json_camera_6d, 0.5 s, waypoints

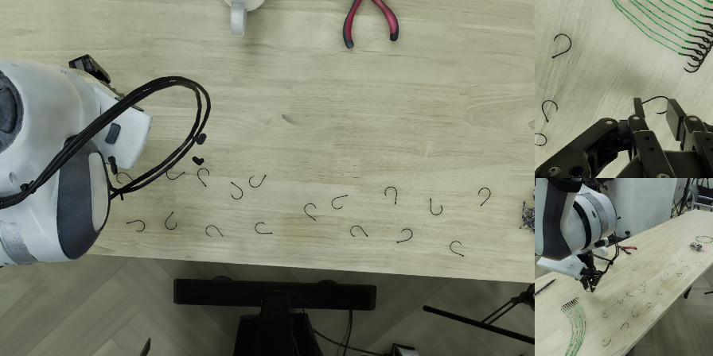R -208 -98 695, 0 -15 99, -37 -92 -13, 28. Camera 751, -2 15 -99
{"arm": {"position": [-0.208, -0.098, 0.695], "rotation": [-0.931, 0.361, 0.058, -0.366, -0.921, -0.134], "gripper": 0.028}}

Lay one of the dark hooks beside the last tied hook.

{"arm": {"position": [-0.223, -0.120, 0.716], "rotation": [-0.998, 0.057, 0.025, -0.060, -0.987, -0.147], "gripper": 0.001}}
